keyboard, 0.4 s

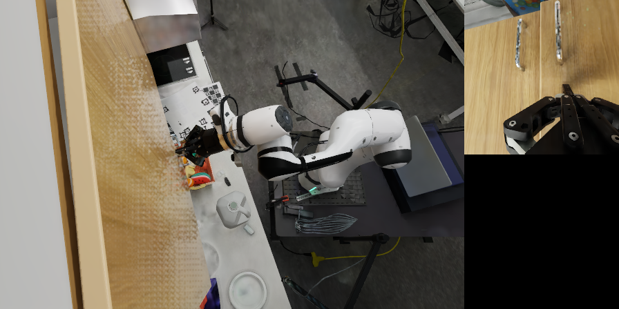R -158 788 290, -84 54 -5, 5 -2 -100, 0. Camera 1474, 0 94 33, 100 0 0

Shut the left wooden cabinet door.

> a3 s1
